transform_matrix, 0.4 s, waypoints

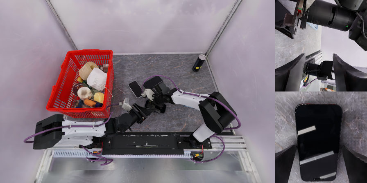R 247 -81 18, 16 46 -87, 95 -32 1, 83. L 146 -31 164, 69 -68 -24, 4 -30 95, 48. Camera -109 17 851, 49 3 -87, 1 -100 -3
right matrix: 0.272 0.949 0.162 0.247 0.827 -0.316 0.465 -0.081 0.492 0.007 -0.871 0.018; gripper: 0.083
left matrix: 0.718 0.045 0.695 0.146 0.674 -0.297 -0.677 -0.031 0.176 0.954 -0.243 0.164; gripper: 0.048

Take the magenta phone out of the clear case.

right matrix: 0.222 0.945 0.241 0.250 0.787 -0.320 0.528 -0.077 0.576 0.072 -0.814 0.060; gripper: 0.084
left matrix: 0.718 0.045 0.695 0.146 0.673 -0.299 -0.676 -0.031 0.177 0.953 -0.245 0.164
